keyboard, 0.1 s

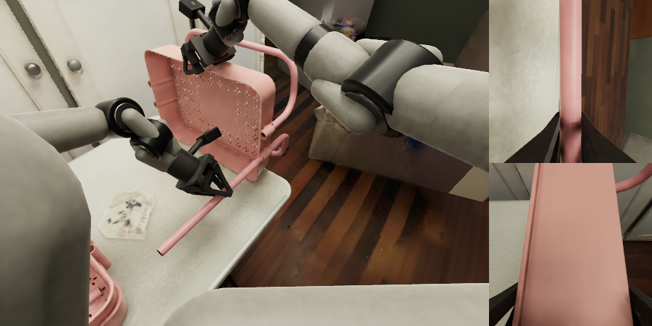R -121 258 610, -57 69 45, 63 2 78, 74. L -48 416 325, 72 68 -8, 60 -68 -43, 16. Base. Camera 530, -1 71 71, 100 2 0

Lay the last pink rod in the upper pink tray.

R> x41 L> a1 w1 x16
